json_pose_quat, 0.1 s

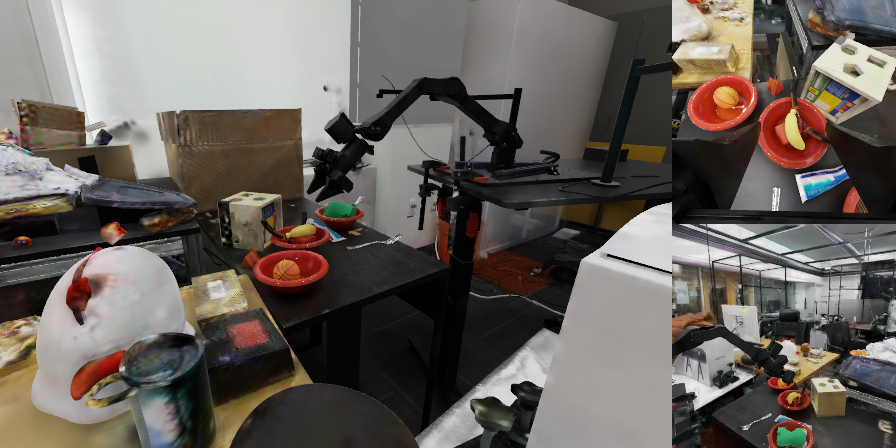R 641 50 171, 70 6 -71, 13 -99 4, 75. Camera 797 940 401, -22 -92 -33, -97 24 0
{"arm": {"position": [0.641, 0.050, 0.171], "rotation": [0.006, -0.922, -0.068, -0.382], "gripper": 0.075}}

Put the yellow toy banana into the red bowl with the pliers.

{"arm": {"position": [0.633, 0.049, 0.187], "gripper": 0.086}}
